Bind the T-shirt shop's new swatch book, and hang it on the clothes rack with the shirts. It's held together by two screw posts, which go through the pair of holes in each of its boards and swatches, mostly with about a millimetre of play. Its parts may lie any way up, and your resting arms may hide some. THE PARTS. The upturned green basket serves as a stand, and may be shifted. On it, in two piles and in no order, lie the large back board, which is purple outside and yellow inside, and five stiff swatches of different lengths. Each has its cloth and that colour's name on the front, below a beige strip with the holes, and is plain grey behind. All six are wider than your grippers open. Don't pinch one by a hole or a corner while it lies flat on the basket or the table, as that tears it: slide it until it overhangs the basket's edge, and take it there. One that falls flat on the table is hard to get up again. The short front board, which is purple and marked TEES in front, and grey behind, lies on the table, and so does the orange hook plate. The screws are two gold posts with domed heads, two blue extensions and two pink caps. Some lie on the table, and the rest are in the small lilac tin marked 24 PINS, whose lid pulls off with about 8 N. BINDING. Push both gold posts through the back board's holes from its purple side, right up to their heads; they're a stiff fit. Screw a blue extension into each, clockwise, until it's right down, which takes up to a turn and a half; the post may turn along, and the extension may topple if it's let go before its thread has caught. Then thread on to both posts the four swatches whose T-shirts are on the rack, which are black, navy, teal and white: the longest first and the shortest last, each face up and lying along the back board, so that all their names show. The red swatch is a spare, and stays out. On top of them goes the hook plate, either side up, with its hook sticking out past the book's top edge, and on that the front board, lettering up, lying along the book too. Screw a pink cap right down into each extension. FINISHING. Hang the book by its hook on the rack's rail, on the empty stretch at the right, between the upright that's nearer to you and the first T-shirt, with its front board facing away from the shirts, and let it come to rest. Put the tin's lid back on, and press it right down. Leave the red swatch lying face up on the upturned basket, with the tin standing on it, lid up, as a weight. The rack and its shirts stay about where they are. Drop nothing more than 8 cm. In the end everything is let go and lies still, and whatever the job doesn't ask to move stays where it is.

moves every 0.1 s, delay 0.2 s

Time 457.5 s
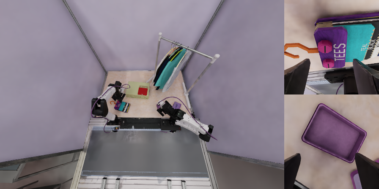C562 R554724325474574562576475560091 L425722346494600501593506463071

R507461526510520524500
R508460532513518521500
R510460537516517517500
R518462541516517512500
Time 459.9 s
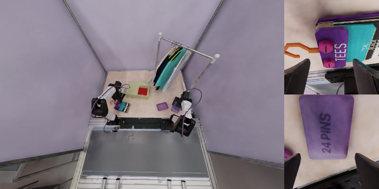C562 R594728329515596525586500450091 L425722346494600501593506463071

R507496515507499497500
R505497511505500498500
R502498507503500499500
R500499503
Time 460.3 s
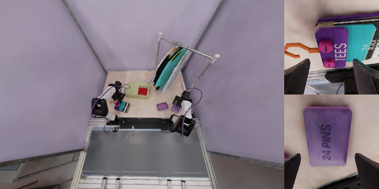C562 R596727332518593531587500451091 L425722346494600501593506463071

hold
hold
hold
hold
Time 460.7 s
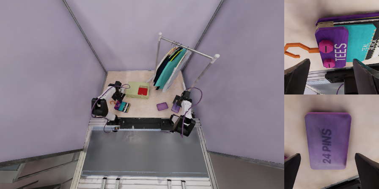C562 R597726334519592533587500451091 L425722346494600501593506463071

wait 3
R501504503502501500500
R503507507504501499500
R502516505503501499500
R499524501
R497527496
R497527495
R498524497
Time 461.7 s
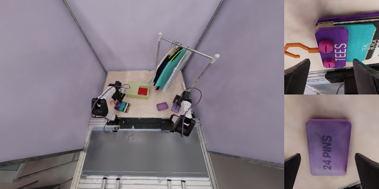C562 R597728336520591537587500451091 L425722346494600501593506463072

R498522497
R497520495498502501500
R497518494497502502500
R496518492496501502500
